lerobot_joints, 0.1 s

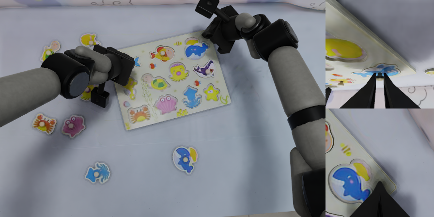R joints -33 29 -28 -60 -3 19 -56, 580 -227 19, 26 44 -86, 87 -50 1, 0. L joints -66 9 -103 -58 -76 -13 -12, 511 6 21, 44 -26 -86, 47 88 -2, 11. Camera 292 -55 620, 14 -6 -99, -5 -100 6
{"right_j1.pos": -33.4, "right_j2.pos": 28.9, "right_j3.pos": -27.9, "right_j4.pos": -59.8, "right_j5.pos": -2.7, "right_j6.pos": 19.1, "right_j7.pos": -55.8, "right_grip.pos": 0, "left_j1.pos": -66.1, "left_j2.pos": 8.5, "left_j3.pos": -102.8, "left_j4.pos": -57.8, "left_j5.pos": -76.4, "left_j6.pos": -12.9, "left_j7.pos": -11.8, "left_grip.pos": 13}

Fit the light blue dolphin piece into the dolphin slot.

{"right_j1.pos": -33.4, "right_j2.pos": 28.9, "right_j3.pos": -27.9, "right_j4.pos": -59.9, "right_j5.pos": -2.7, "right_j6.pos": 19.2, "right_j7.pos": -55.8, "right_grip.pos": 0, "left_j1.pos": -66.1, "left_j2.pos": 8.4, "left_j3.pos": -102.8, "left_j4.pos": -57.6, "left_j5.pos": -76.4, "left_j6.pos": -12.9, "left_j7.pos": -11.7, "left_grip.pos": 36}
